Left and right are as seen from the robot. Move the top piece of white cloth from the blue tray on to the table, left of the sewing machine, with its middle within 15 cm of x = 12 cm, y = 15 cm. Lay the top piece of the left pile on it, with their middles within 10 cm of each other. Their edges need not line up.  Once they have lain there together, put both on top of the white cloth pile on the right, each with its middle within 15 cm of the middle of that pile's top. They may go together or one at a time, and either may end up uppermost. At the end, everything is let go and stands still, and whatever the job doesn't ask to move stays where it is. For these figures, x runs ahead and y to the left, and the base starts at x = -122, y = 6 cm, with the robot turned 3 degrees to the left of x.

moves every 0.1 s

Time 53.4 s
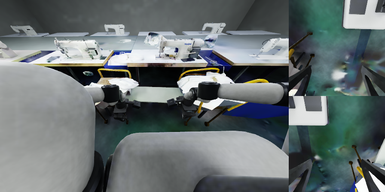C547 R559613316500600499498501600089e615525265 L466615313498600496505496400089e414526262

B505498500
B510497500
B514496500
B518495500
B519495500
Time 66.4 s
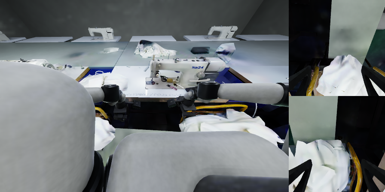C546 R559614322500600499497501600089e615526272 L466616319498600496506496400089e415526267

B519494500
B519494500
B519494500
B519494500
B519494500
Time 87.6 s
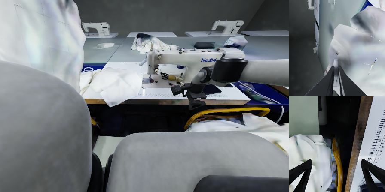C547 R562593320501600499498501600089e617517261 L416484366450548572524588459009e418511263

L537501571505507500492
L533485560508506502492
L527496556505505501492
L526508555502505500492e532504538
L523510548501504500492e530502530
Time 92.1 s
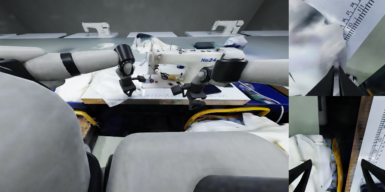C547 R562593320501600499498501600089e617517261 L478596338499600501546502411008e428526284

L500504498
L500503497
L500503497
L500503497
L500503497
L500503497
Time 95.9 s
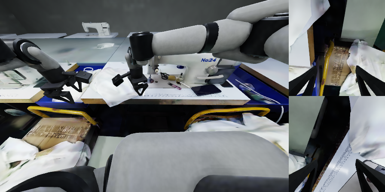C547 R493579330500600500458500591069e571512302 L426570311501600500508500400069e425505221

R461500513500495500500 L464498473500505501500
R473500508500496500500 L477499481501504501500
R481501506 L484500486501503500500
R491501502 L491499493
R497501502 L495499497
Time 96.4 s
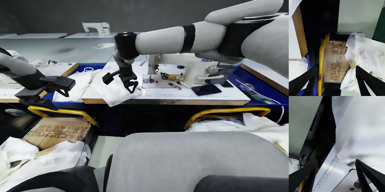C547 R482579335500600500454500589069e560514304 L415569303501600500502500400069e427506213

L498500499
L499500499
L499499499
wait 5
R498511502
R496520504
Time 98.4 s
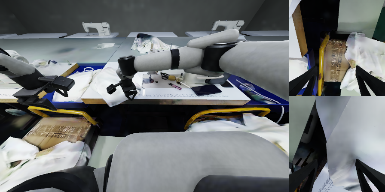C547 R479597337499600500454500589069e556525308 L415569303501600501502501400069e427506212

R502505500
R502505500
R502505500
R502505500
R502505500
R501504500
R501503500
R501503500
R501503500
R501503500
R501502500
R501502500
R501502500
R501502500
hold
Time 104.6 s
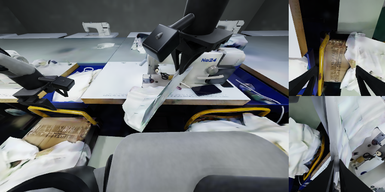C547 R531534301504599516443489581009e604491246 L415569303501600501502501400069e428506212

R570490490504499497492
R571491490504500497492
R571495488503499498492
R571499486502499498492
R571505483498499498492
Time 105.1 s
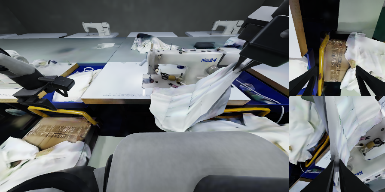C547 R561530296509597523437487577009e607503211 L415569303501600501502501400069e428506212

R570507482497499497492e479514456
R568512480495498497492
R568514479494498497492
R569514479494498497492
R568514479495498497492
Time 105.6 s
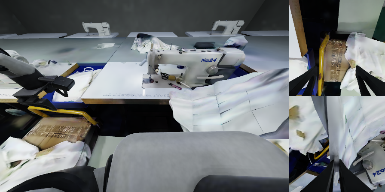C547 R598534287514597518432497573009e597505196 L415569303501600501502501400069e428506212

R566515478495498497492
R565516478495497497492e494488506
R563518478495496497492e497486510
R562521477494497498492
R559526476494496498492
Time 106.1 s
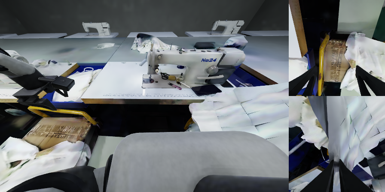C547 R632541276521597511428507569009e596502198 L415569303501600501502501400069e428506212

R555531477494494498492
R550535478495493498492
R548536478496493497492e515513509
R545538479496492497492e510511506
R545540478495491497492
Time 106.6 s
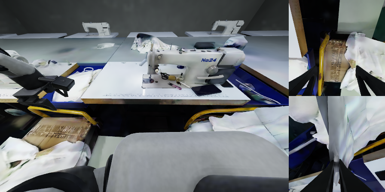C547 R656557265525597505423517562009e603507202 L415569303501600501502501400069e428506212

R552549470493491498492
R559550465493491497492e509521505
R564550468494490495492e507505513
R565555467492488494492
R554568463490490496492
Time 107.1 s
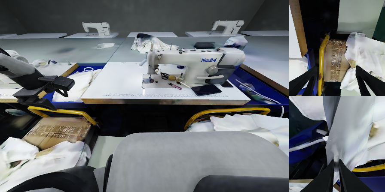C547 R681580253531595501419526552009e607511209 L415569303501600501502501400069e428506212

R535566466491497498492
R527559481496500496492
R525560487496499495492
R519561485495500497492
R516558485494500498492
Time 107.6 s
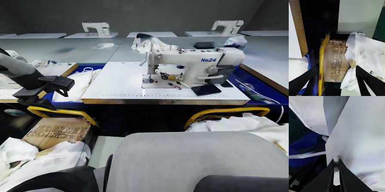C547 R694607244538593498421533551009e613510230 L415569303501600501502501400069e428506212

R506548490495499500492
R498539491495499501492
R496527493497500501492
R498520494
R500510497
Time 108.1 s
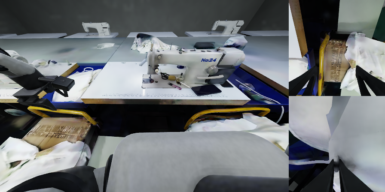C547 R696623242539592494421537548009e618519246 L415569303501600501502501400069e428506212

R499506498
R499504498
R499504498
R498503499e502500497
R498503499e502500496
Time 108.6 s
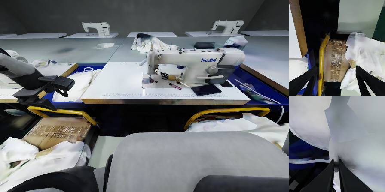C547 R697623244540592495421537549009e618520246 L415569303501600501502501400069e428506212

R497503495
R497503492
R498502496
hold
hold
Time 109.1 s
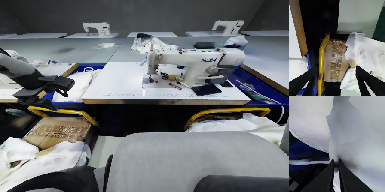C547 R696624242539592494421537549009e618519246 L415569303501600501502501400069e428506212

hold
hold
hold
R500501501500500500540
R500501501501500500540
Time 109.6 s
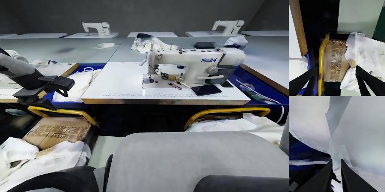C547 R696624242539592493421537549015e618519246 L415569303501600501502501400069e428506212

R501500501501500500540
R500502502501500501535
R498504505501499501522
R496505506501499502511
R494506507
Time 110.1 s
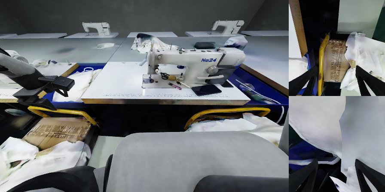C547 R698622239541591492422539549067e618519245 L415569303501600501502501400069e428506212

R494506508
R494506508
R492497509501498502500
R490488510
R490475511
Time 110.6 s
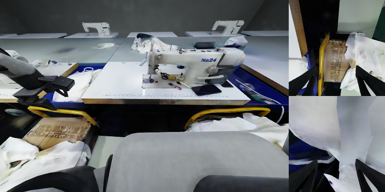C547 R693621243537593493419536547068e617516241 L415569303501600501502501400069e428506212

R495462507
R490453509503504499500
R483452515505506501500
R470456528508508504500
R464460530508511505500
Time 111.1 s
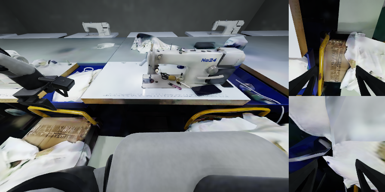C547 R681601250532595493422530554068e610507221 L415569303501600501502501400069e428506212

R458463532508512507500
R458464531507512507500e490495479
R461467529507512507500e491494486
R463472523505511507500
R469480514503510506500
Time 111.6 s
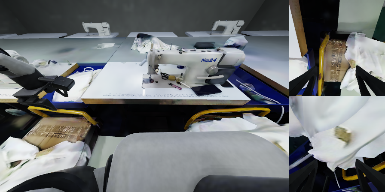C547 R660584266518598498431514571068e606504212 L415569303501600501502501400069e428506212

R477480514503508504500
R484486510502506503500
R490491505501504503500
R497497500501503501500
hold
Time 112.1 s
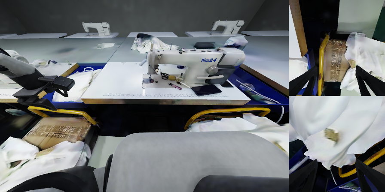C547 R653579270513599500434509575068e604502210 L415569303501600501502501400069e428506212

R503500498
R503499499
R503499499
R502500499
hold
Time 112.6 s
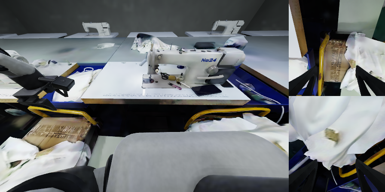C547 R653579270513599500435509575068e604502210 L415569303501600501502501400069e428506212

hold
hold
hold
hold
hold
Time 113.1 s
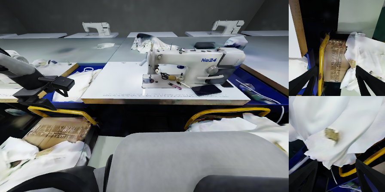C547 R653579270513599500435509575068e604502210 L415569303501600501502501400069e428506212

hold
hold
hold
hold
hold
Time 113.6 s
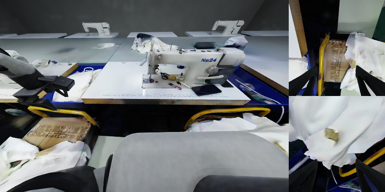C547 R653579270513599500435509575068e604502210 L415569303501600501502501400069e428506212

hold
hold
hold
hold
hold
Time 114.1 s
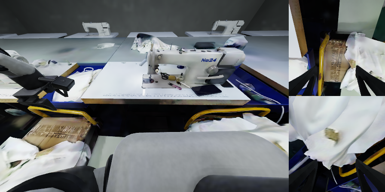C547 R653579270513599500435509575068e604502210 L415569303501600501502501400069e428506212

done
